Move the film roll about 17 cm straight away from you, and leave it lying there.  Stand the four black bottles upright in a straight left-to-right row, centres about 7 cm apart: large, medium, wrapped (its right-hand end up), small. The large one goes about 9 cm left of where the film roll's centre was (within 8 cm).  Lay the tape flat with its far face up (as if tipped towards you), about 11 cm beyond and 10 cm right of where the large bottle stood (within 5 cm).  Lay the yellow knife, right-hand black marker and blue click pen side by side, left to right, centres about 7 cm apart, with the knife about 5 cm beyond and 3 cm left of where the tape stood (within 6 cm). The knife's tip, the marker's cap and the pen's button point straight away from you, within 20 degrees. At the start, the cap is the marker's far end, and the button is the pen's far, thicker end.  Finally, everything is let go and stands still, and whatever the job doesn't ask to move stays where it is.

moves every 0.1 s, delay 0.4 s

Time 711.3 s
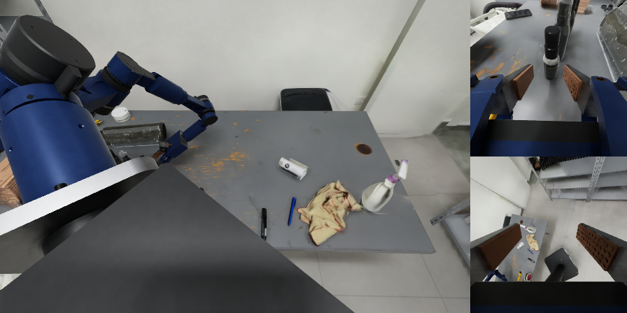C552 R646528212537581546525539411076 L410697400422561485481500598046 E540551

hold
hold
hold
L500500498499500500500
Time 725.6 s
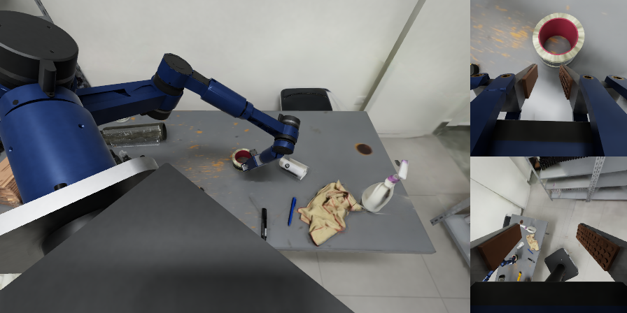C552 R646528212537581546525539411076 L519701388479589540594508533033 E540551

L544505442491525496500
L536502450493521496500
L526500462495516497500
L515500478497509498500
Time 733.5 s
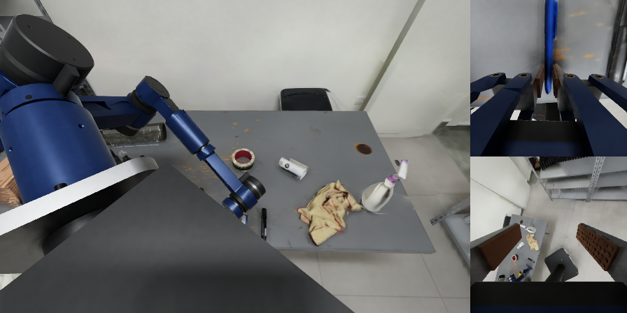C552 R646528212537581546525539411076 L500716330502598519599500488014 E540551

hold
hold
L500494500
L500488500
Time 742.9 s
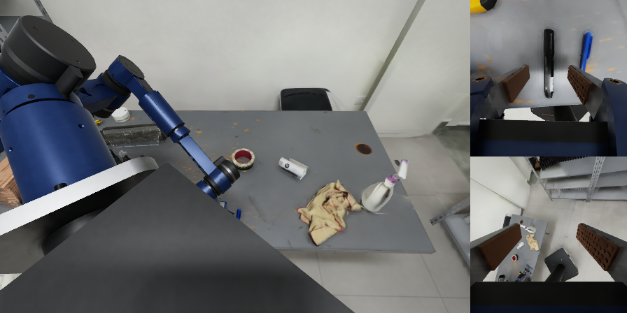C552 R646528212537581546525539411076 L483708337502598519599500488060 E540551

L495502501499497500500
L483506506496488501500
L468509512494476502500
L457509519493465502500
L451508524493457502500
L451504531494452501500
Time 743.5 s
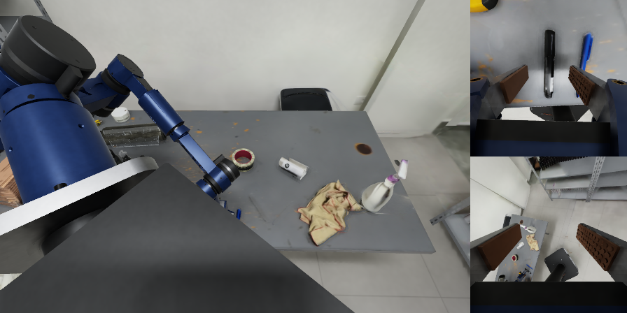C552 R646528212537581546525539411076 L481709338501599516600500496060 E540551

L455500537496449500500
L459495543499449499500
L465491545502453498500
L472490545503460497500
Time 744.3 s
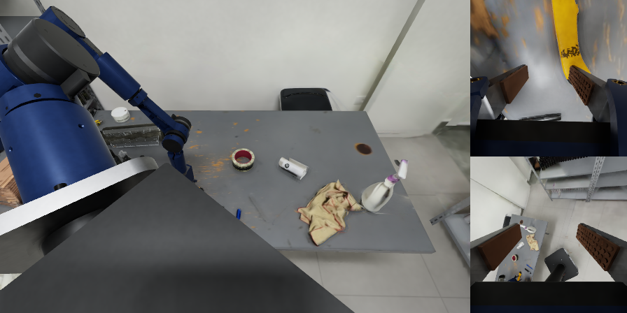C552 R646528212537581546525539411076 L448709365499600498524502597060 E540552

hold
hold
hold
L499505500
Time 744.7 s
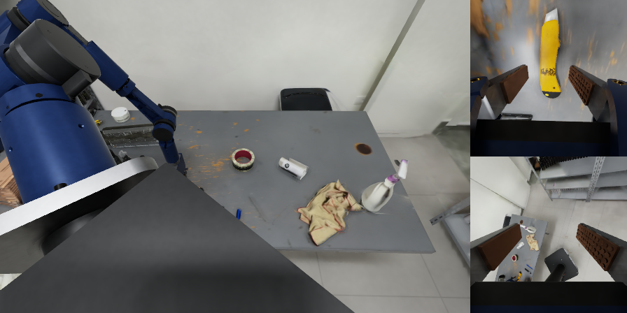C552 R646528212537581546525539411076 L444707371500600500508500600060 E540552

L499511500
L499514499
L499513498500501500500
L499512498
L500511499
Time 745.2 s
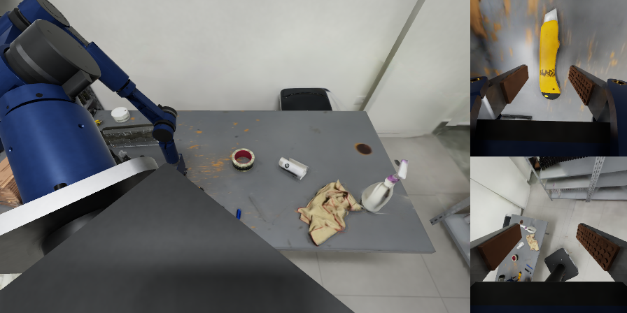C552 R646528212537581546525539411076 L444709371499600500507500600060 E540551

L499508499
L500506499
L500505500
L500503500499500500460
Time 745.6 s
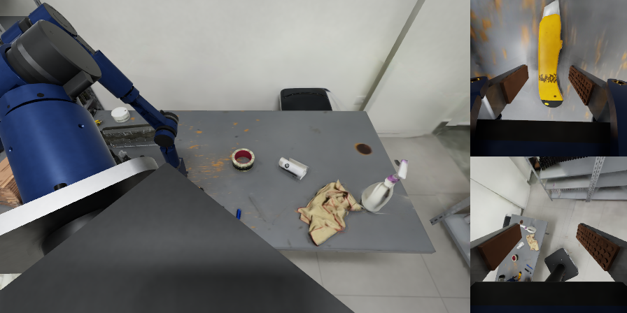C552 R646528212537581546525539411076 L444715371499600501508499600060 E540551

L500501500499500500460
L500500500500500500460
L500500500500500500470
L500500500500500500470
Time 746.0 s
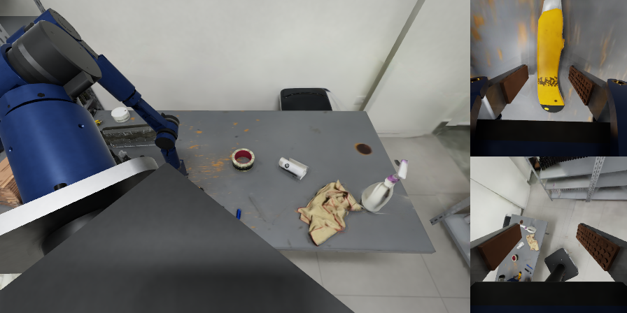C552 R646528212537581546525539411076 L444717371499600500509500600049 E540551

L500500499500500500470
L500494500
L500488500
L500486500
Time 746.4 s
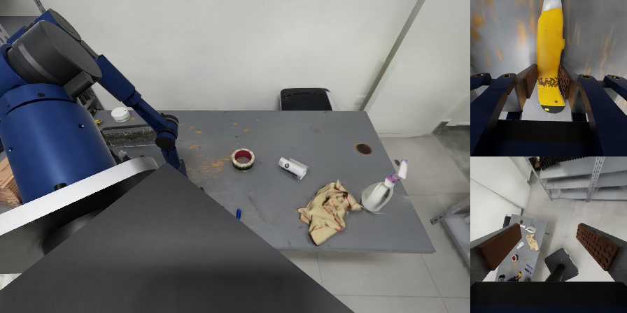C552 R646528212537581546525539411076 L444717371499600500508500600031 E540551

L500486501
L500486501
L500490501
L500496501
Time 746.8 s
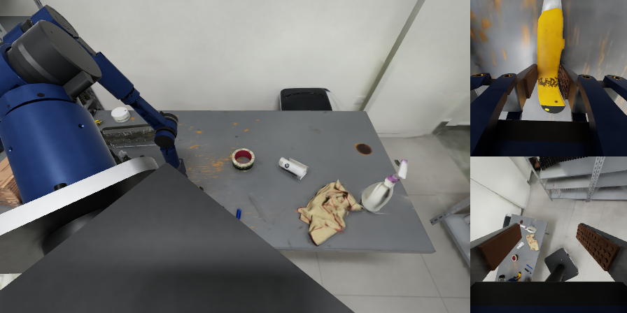C552 R646528212537581546525539411076 L443713371499600500508500600031 E540552

hold
hold
hold
L501500498500502500490
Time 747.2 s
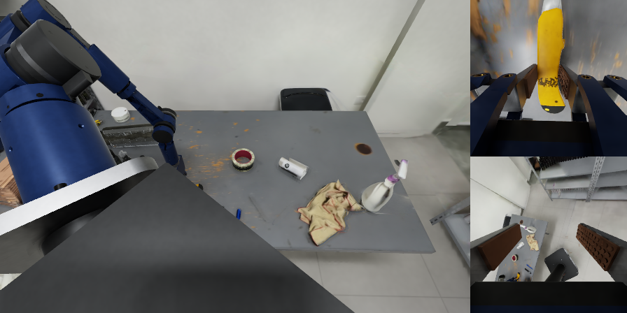C552 R646528212537581546525539411076 L443709371499600500508500600031 E540552

L503501493500508500490
L506503487499516500490
L510504480498523500490
L513504476498528500490
L516504473498533500490
L517503472498536500490
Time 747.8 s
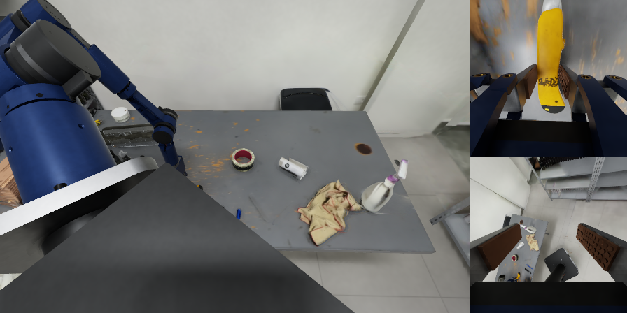C552 R646528212537581546525539411076 L444710368499600499521501598031 E540552

L519503472499538500490
L520502473499538499490
L521500474499538498490
L520500477500536498490
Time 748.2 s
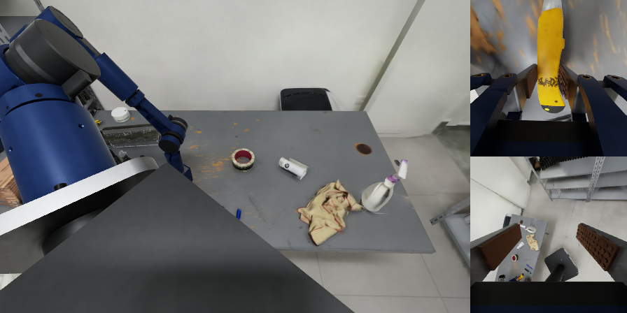C552 R646528212537581546525539411076 L450712357497600497566504575031 E540551

L519499479500533498490
L518499482501529498490
L515499486501523498490
L512498489501517499490
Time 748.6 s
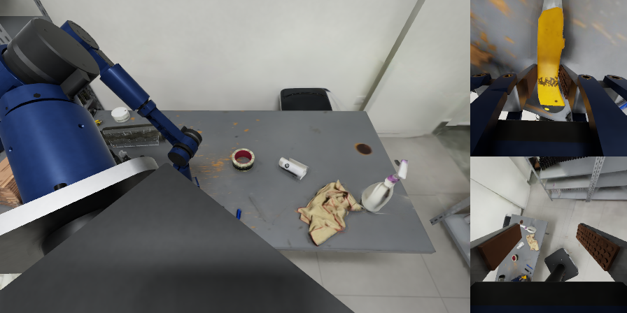C552 R646528212537581546525539411076 L458712347497600498597503525031 E540551

L507499495501510499490
L503499497500504499490
hold
hold
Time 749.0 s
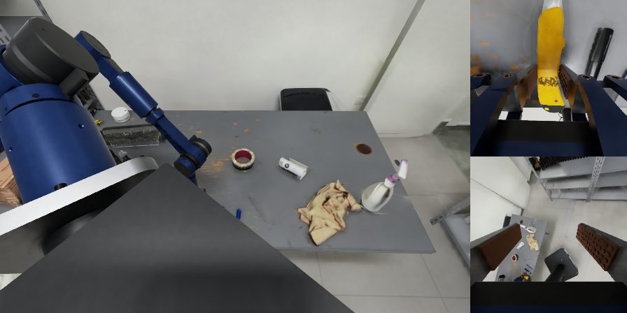C552 R646528212537581546525539411076 L464712341499600501599501488031 E540551

hold
hold
L500506501
L500511501
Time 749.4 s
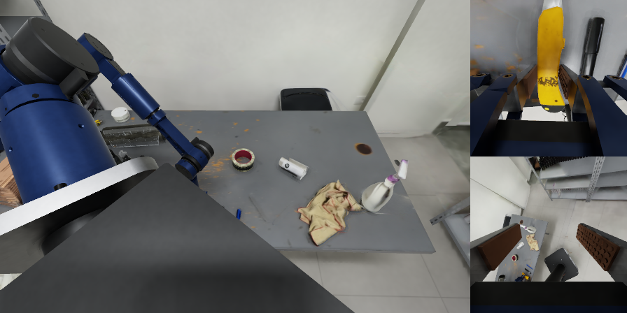C552 R646528212537581546525539411076 L466711340500600501599500484031 E540551

L499511500499499501490
L500508499
L500506500
L500504500
L500503500
L500501500500500500517
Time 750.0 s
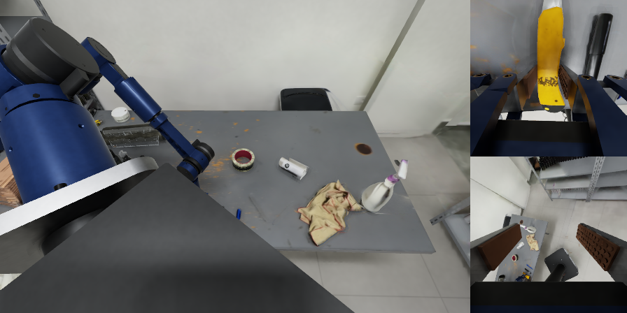C552 R646528212537581546525539411076 L466715340499600500599501485031 E540551

L500500500500500500517
L500500500500500500515
L500500500500500500505
hold
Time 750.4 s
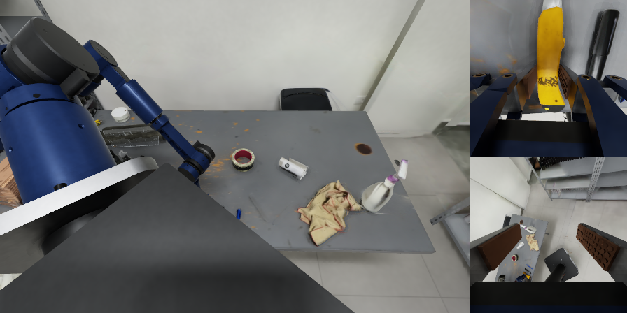C552 R646528212537581546525539411076 L466717340499600500599501485032 E540551

hold
hold
L500494500
L500488500
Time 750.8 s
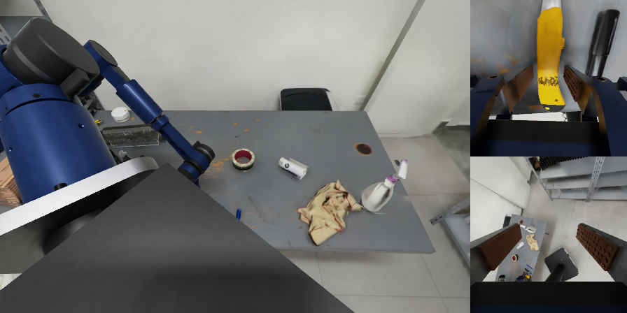C552 R646528212537581546525539411076 L466717340499600500599501485046 E540551

L500486500
L500486501
L500492501
L500493501500500500530
L500489500500500500530
L500493501501500500520
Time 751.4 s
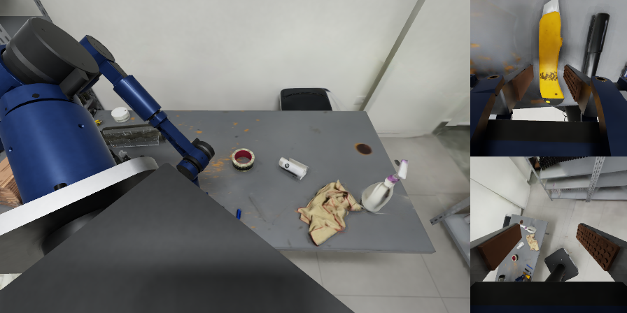C552 R646528212537581546525539411076 L466712340499600500599501484046 E540551

L500498501500500500505
hold
hold
hold
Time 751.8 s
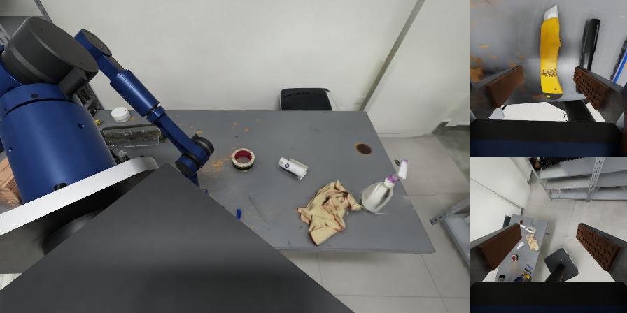C552 R646528212537581546525539411076 L465708340499600500599501485075 E540551

hold
L502494500
L506478501500499499500
L508458501
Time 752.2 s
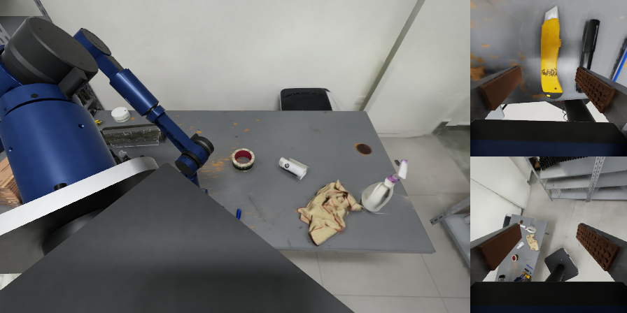C552 R646528212537581546525539411076 L465708340499600499599501485075 E540551

L507443498
L504437494
L499438489
L495445486
L493457487500501500500
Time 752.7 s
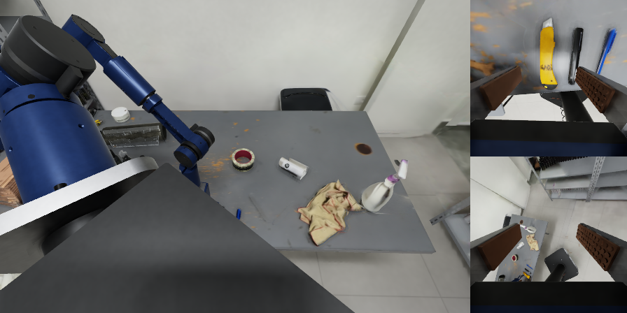C552 R646528212537581546525539411076 L468692339499600499599500485075 E540552

L495474492
L499490498
L500498500
hold
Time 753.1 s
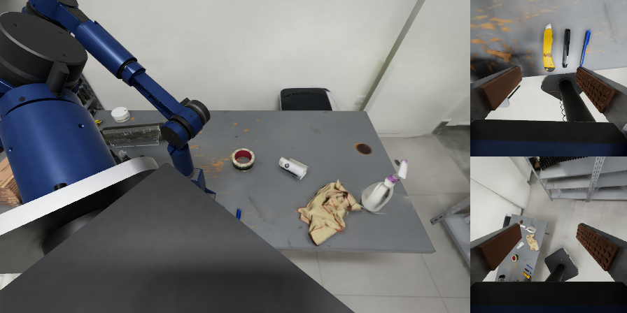C552 R646528212537581546525539411076 L466668333499600499599501485075 E540552

hold
hold
hold
hold
